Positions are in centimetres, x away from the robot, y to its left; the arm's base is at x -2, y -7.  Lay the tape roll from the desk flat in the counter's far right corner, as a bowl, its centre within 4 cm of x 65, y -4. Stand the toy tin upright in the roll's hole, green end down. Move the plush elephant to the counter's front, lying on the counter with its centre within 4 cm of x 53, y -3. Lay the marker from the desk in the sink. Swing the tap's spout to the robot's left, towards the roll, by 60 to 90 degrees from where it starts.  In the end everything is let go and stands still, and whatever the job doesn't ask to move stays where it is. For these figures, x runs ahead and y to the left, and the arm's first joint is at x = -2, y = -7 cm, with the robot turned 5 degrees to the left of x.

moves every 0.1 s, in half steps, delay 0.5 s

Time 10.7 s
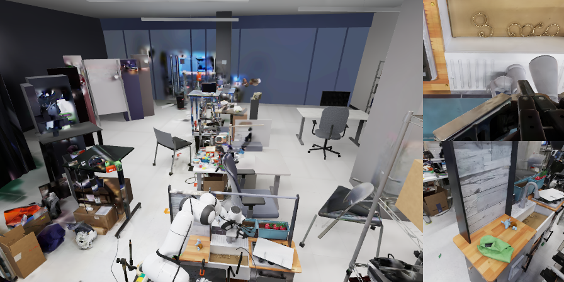C523 R542840566502597525400500509000e478704486

R418494518
R420490523
R424488527
R436488531
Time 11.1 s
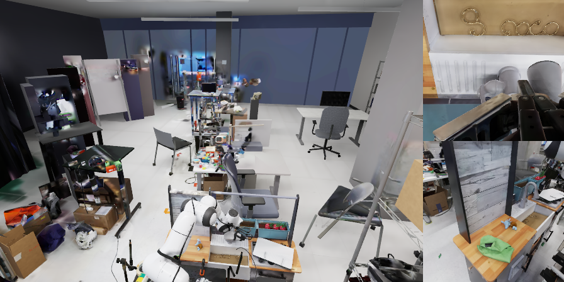C523 R537848571502596527400500508000e479709489

R448488528
R463488524
R481490515
R488492514
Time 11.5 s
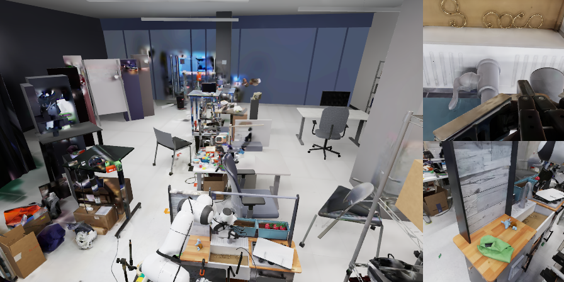C523 R527849576501596527400500506000e475709492

R493496514
R493498514
R491502513
R491504513494500499500
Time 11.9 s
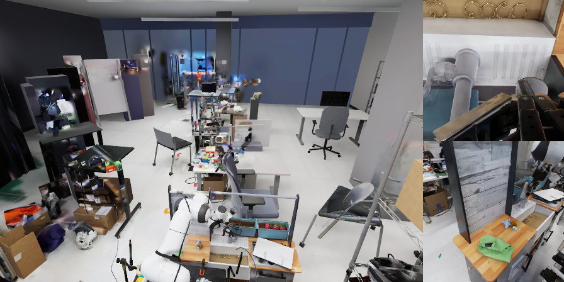C523 R518848582501596528400499507000e471709494

R491504513494500499500
R491504513494500499500
R492502507493500501500
R495502502491500500500
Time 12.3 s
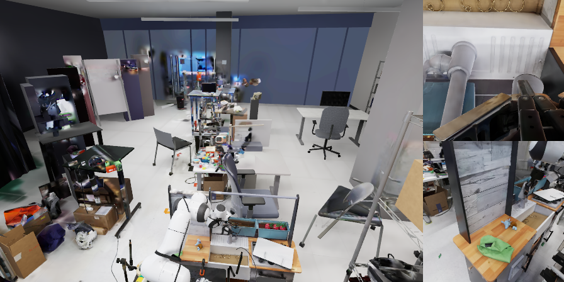C523 R517847585502596529400499508000e469710495

R497502496491502500500
R498502495492502498500
R498502495494502499500
R496502494494500499500
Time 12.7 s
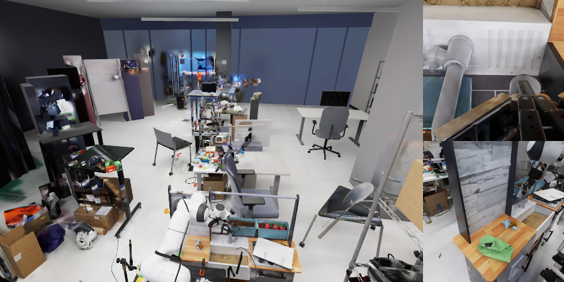C523 R516847588502596529400500507000e468711496

R498502495
R498502495
hold
hold
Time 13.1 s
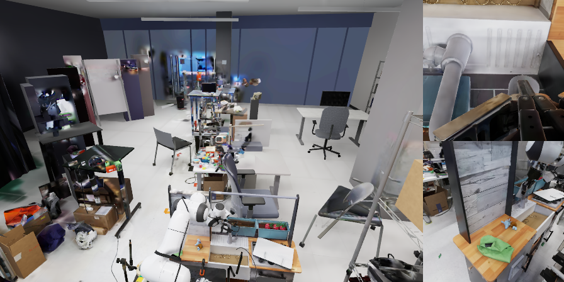C523 R516847588502596529400500507000e468711496

hold
hold
R486500473498496499500
R475500447498490499500
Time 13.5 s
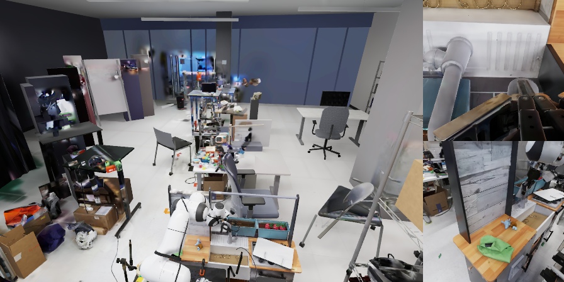C523 R515847588502596526400500507000e467711496

R461498421496484498500
R465490427498486499500
R452484425499478497514
R444480423497472496505
R441480424497470496500
R431484437495462496505
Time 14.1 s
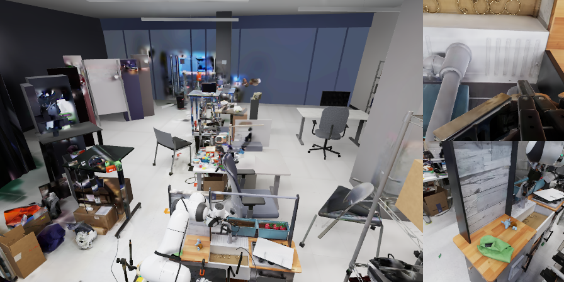C523 R514849585502597524400500506000e467711496

R423486453494454495511
R418490475494448495520
R415494492492446494512
R413498504492444494522
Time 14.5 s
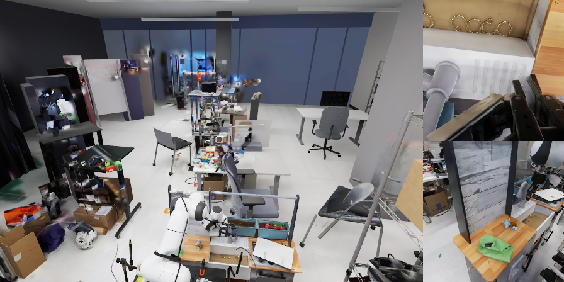C523 R508851576500598521400501497008e466707494

R415502509489444495513
R420504512489444495524
R427508517489446495514
R454506515494460495512
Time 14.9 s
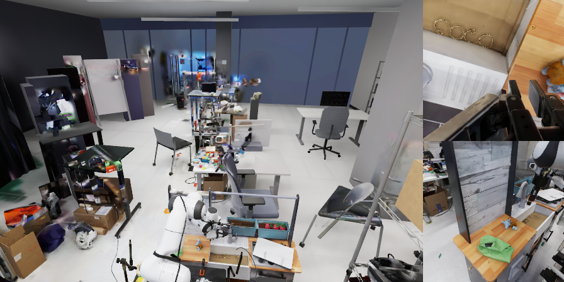C523 R498852570498599516403502475023e463703493

R460510518495464496516
R463512515495464497512
R463512517493464496510
R472508515496474498500
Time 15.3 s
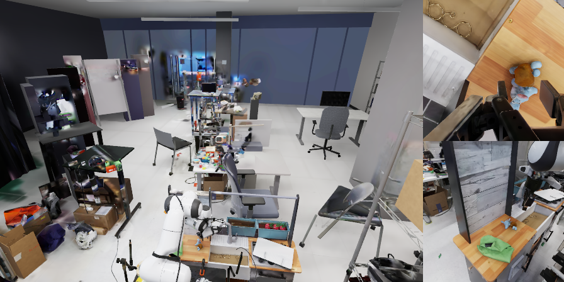C523 R484853572497600509413502450045e458703494

R474506516496476498512
R478504514498478499512
R480504513498480499509
R480504513498480499500
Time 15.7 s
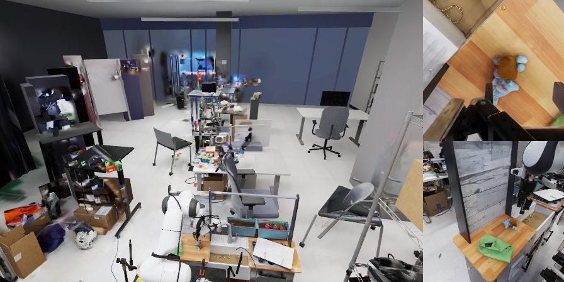C523 R477855574498600505424502435065e454705496

R481504511498482499500
R481504511498482499500
R481504511498482499500
R486502511498484499500
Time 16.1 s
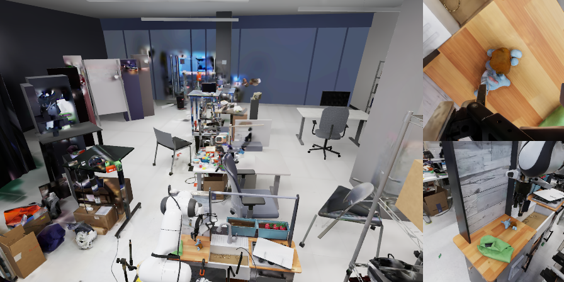C523 R472856575499600502431501428077e452706497

R491500509500488500500
R494500508500492500500
R497498505
R497498505
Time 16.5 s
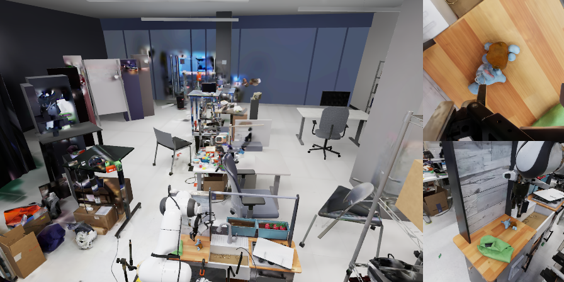C523 R470857576500600501436500423077e451707498

R497498505
R497498505
R498498504
hold
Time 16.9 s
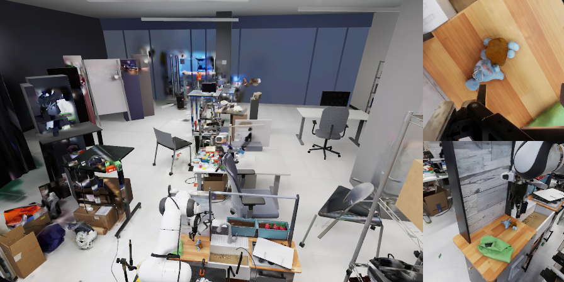C523 R468857577501600500439500421077e450708498

hold
hold
hold
hold
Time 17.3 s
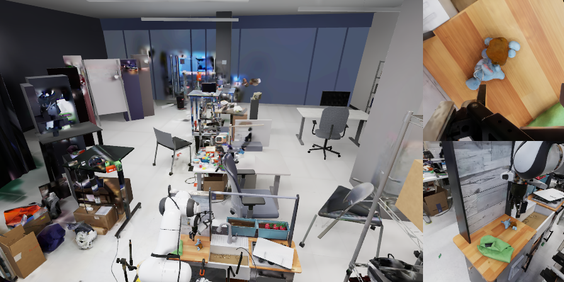C523 R468857577501600500440500420077e450708498

R505512504501516503500
R509524509501532503500
R515534514500546500500
R518542518500554500500
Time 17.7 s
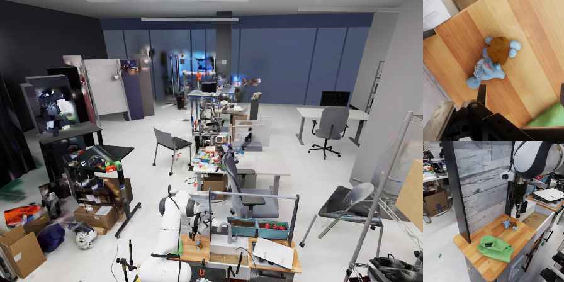C523 R468857577501600500441500419077e450708499

R519546520500556500500
R518548522500556500500
R516562521500554500500
R517570520501550498500
R513560515501536498500
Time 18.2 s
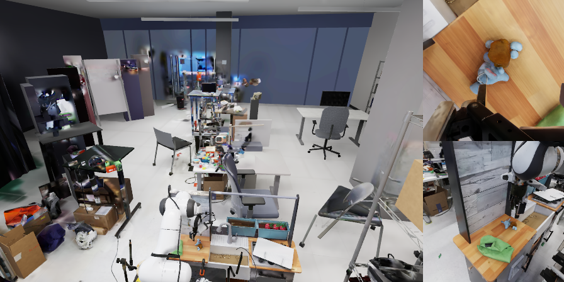C523 R470859578500600500431500428077e450710500

R507558512501524498500
R505550513501514498500
R503546513503510499500
R504538511503508499500
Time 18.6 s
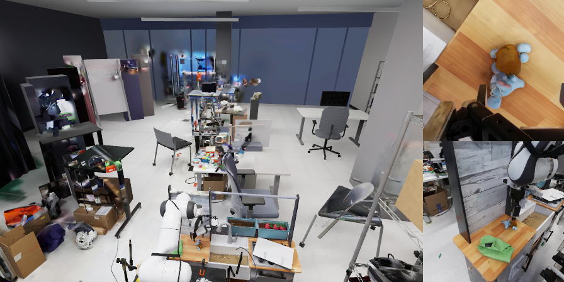C523 R472866580499600500414499448077e450717503

R503534508503508499500
R503528508504508497500
R503526508505508498500
R503520508505506498500
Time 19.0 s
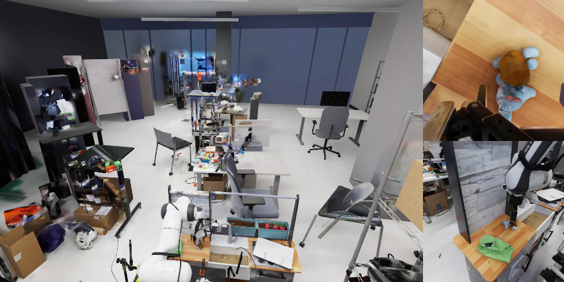C523 R473874581499600499410499457077e450724506

R503518508505506498500
R503518508504506500500
R503516508504506500500
R503514508504506500500
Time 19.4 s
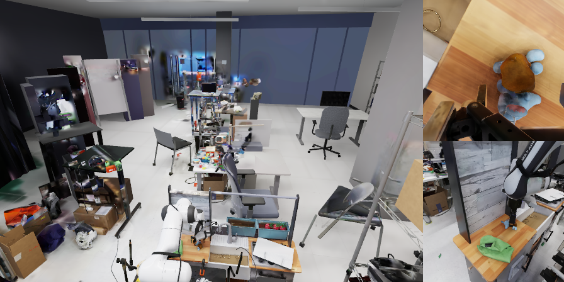C523 R473879581499600498410499457077e450728507

R501512507504506500500
R501508507504506500500
R502506505504506500500
R502506505504506500500
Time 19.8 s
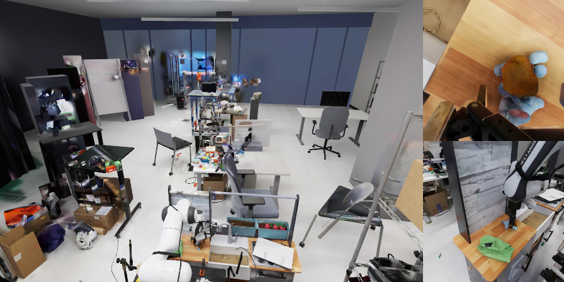C523 R473881581500600498410499457077e450730507

R502504505504506500460
R500504504504506500460
R501504503502504501460
R500502500502504501460
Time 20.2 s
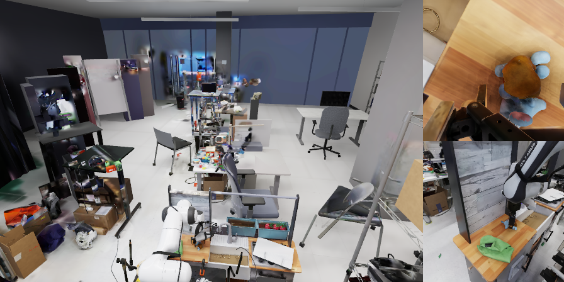C523 R473882581500600498410499457077e450732507

R500500500502502501460
R500500500502500501460
R498500499500500500467
R499500497500500500467
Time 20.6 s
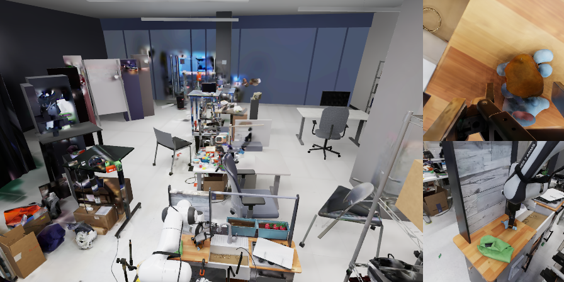C523 R474883582500600500409500459058e450732507

R499498497498500499467
hold
hold
hold
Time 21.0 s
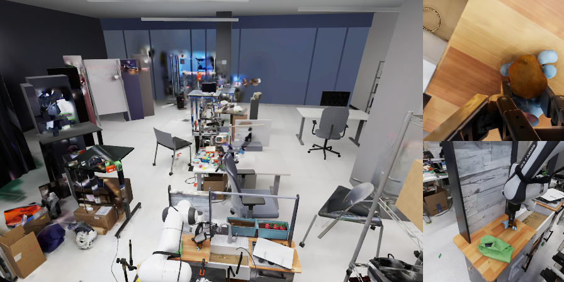C523 R474883582500600501408500460033e451732507

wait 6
R502500496
R502500496
hold
hold
hold
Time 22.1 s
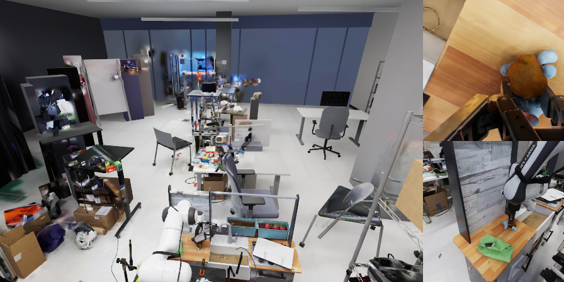C523 R473883582500600501408500460033e450732508

hold
R497472496500494500490
R496446494500490500490
R490440479500476500490
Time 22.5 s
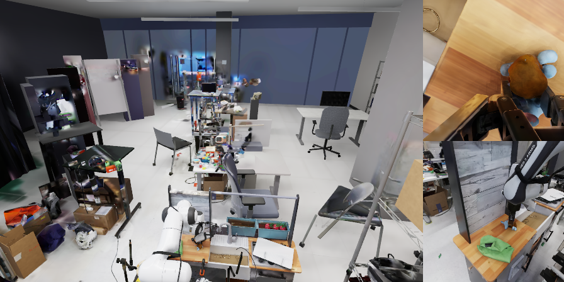C523 R474883582500600500408500460033e450732507

R484440465499460502490
R477454451499450502490
R473466447501446503490
R472476448503444504490
R473482451505444504490
R476484455505444504490
R476484457505442503490
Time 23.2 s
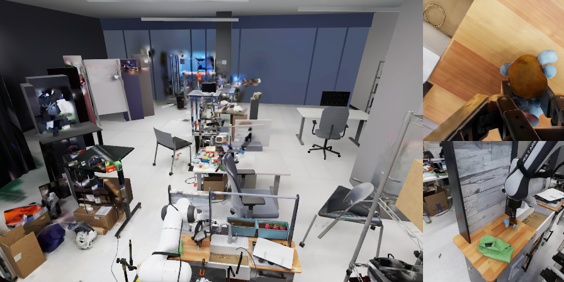C523 R473878580501600499413501451033e450727506

R476486459505442503490
R475488461507442504490
R477498466506450505490
R480506472506458505490
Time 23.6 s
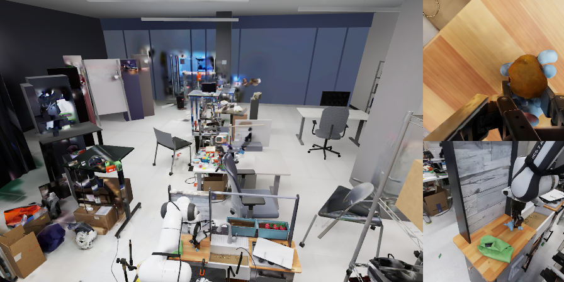C523 R469876573501600498429499430033e450721504

R485510481507464504490
R490504493507476504490
R495506502507484504490
R496508509507490504490
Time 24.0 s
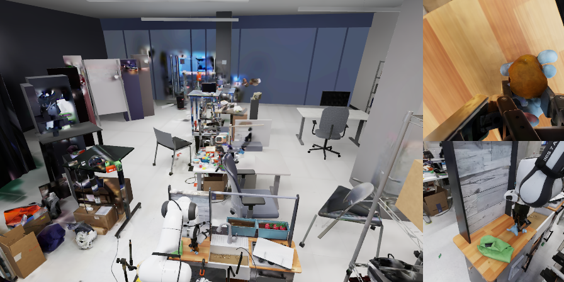C523 R466877566501600497450498413033e452718503

R498512513507492504490
R497514514507494504490
R497516514507494504490
R498518517507496504490
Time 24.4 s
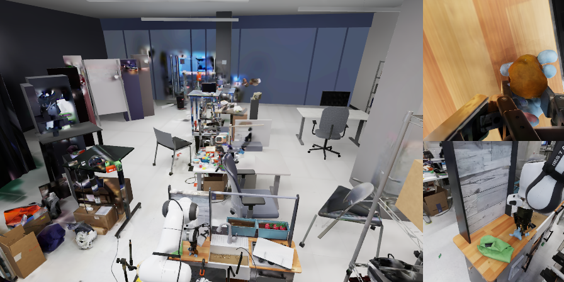C523 R464879561501600497463498407033e453718503

R499516520507496504490
R498514521507496504490
R499512524510496503490
R499510524510496503490
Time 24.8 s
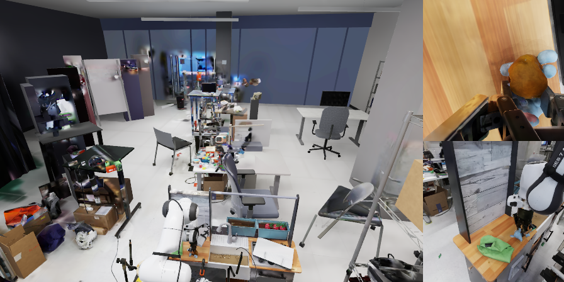C523 R464880560501600497465497406033e453718503

R499510524507496504490
R498508521507496504490
R498506521507496504537
R498506521507496504537
